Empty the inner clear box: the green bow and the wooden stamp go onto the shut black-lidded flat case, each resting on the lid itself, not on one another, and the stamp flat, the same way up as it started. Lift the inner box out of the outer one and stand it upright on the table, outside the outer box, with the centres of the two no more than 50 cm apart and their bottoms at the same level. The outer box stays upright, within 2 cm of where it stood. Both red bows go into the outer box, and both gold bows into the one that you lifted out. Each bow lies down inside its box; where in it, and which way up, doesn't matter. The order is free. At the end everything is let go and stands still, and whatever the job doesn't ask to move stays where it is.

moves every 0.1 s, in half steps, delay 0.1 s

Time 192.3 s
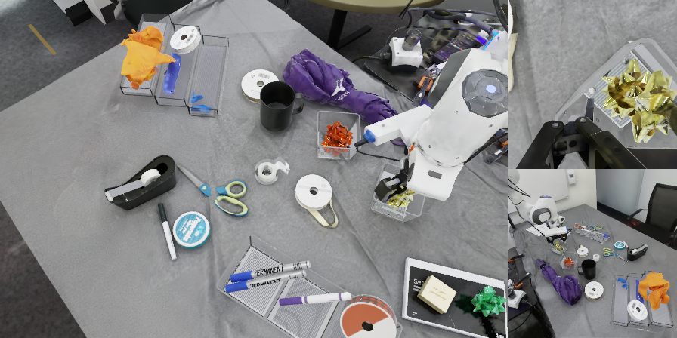C563 R579685329500600500593500536071e618529386

R511468511
R515448514
R515430514
R512416515
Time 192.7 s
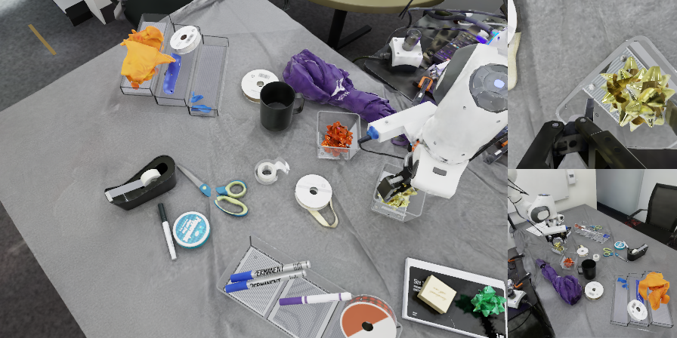C563 R579680329500600500593500536071e622526388

R508406517
R508404517
R508402517
R510406517
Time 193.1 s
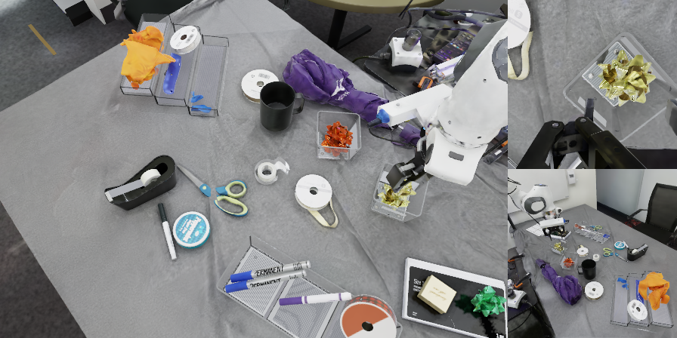C563 R580667329500600500594500535071e633520392

R508410515
R508438515
R507466513
R507488511
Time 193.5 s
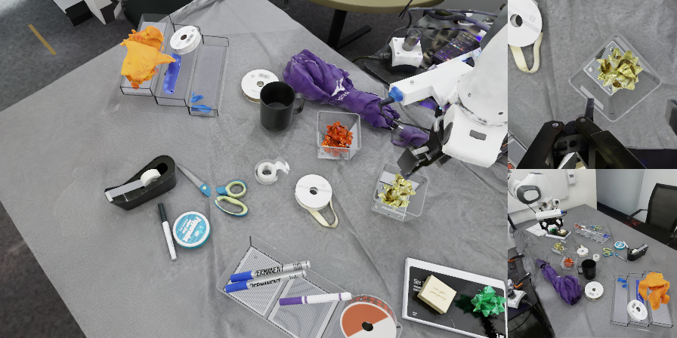C563 R580655330498600501594501535071e643516396

R507502507
R506504505498498496500
R504504502496498496500
hold
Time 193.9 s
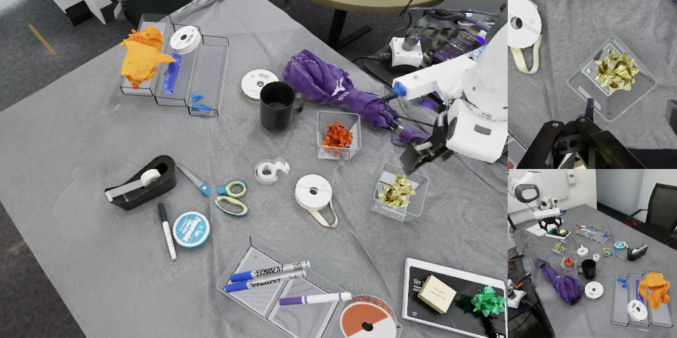C563 R581655331499600501593501536071e645516396

hold
hold
hold
hold
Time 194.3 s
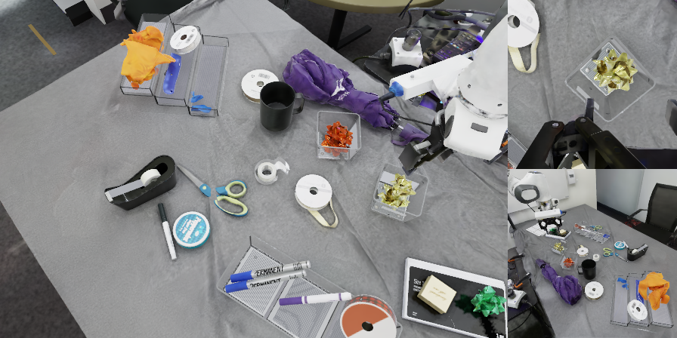C563 R581656332500600500593500536071e645516396

hold
hold
hold
hold
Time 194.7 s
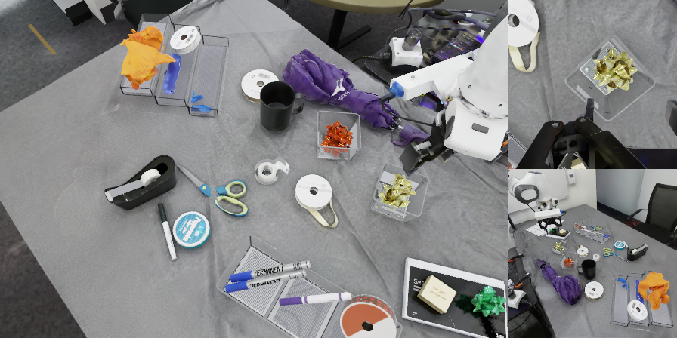C563 R581656331500600500593500536071e645516396

hold
hold
hold
hold
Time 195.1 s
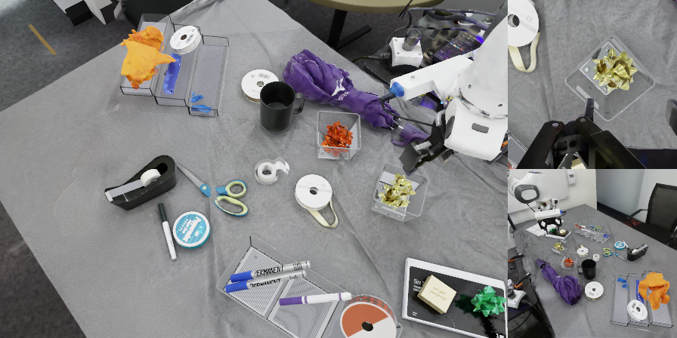C563 R581656331500600500593500536071e645516396

hold
hold
hold
hold
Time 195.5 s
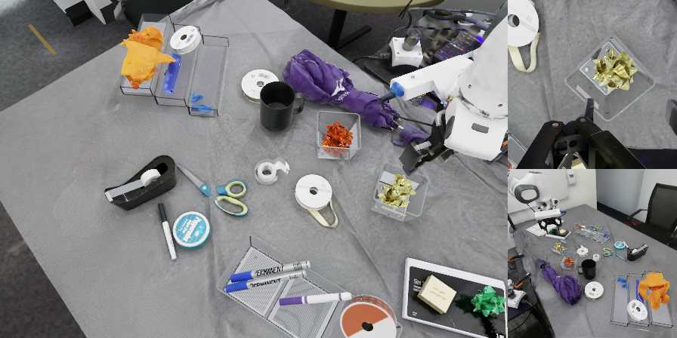C563 R581656331500600500593500536071e645516396

done
